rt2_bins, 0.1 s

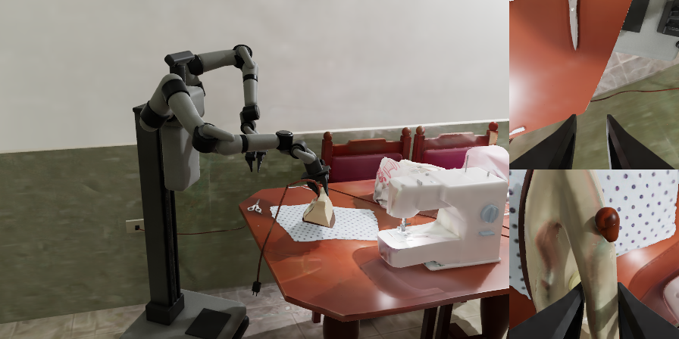R 608 -92 147, 37 3 -93, 92 7 38, 26. L 266 126 125, 0 -1 -100, -99 -15 0, 25. Camera 905 -1661 818, -32 88 -34, 94 34 0

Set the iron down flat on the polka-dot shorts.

0 127 131 126 124 128 134 255 128 128 128 128 128 128 180
